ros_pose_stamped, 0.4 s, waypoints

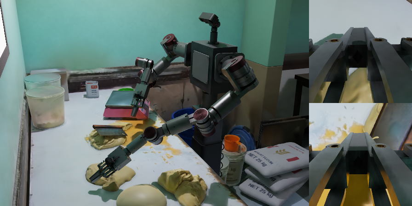R 435 -85 165, 46 39 -79, 64 -77 0, 0. L 775 376 58, 80 -9 -60, 22 -88 42, 0. Camera 943 1674 907, -32 -88 -34, -94 35 0
right_pose: {position: {x: 0.4353, y: -0.0852, z: 0.1653}, orientation: {x: -0.890, y: -0.323, z: -0.302, w: 0.111}}
right_gripper: {position: 0.0000}
left_pose: {position: {x: 0.7750, y: 0.3758, z: 0.0576}, orientation: {x: 0.872, y: 0.195, z: 0.423, w: 0.148}}
left_gripper: {position: 0.0000}

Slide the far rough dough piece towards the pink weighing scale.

right_pose: {position: {x: 0.4352, y: -0.0853, z: 0.1650}, orientation: {x: -0.890, y: -0.324, z: -0.301, w: 0.111}}
right_gripper: {position: 0.0001}
left_pose: {position: {x: 0.7540, y: 0.3622, z: 0.0226}, orientation: {x: 0.893, y: 0.203, z: 0.377, w: 0.137}}
